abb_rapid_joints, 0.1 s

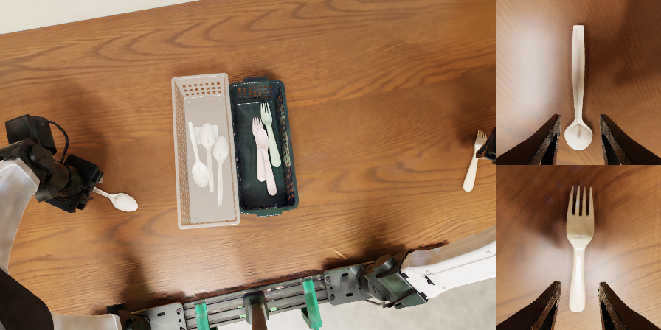R joints -57 118 86 -56 0 -25, 206 -580 47, 0 -1 -100, -54 -84 1, 36. L joints 10 105 66 -51 1 -44, 307 307 44, -1 -1 -100, 82 -57 0, 36. Camera 148 -6 753, 20 -5 -98, -20 -98 1
T_ROB_R: MoveAbsJ [-56.8,117.8,85.9,-55.7,-0.3,-25.0], vmax, fine, tool0;
T_ROB_R: g_MoveTo 35.5;
T_ROB_L: MoveAbsJ [9.6,104.6,65.9,-50.7,1.1,-44.3], vmax, fine, tool0;
T_ROB_L: g_MoveTo 36.0;

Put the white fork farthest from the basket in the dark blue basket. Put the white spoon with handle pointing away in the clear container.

T_ROB_R: MoveAbsJ [-56.7,120.5,82.9,-51.2,-0.2,-24.5], vmax, fine, tool0;
T_ROB_R: g_MoveTo 36.1;
T_ROB_L: MoveAbsJ [9.0,107.3,62.4,-45.2,0.5,-45.1], vmax, fine, tool0;
T_ROB_L: g_MoveTo 36.4;
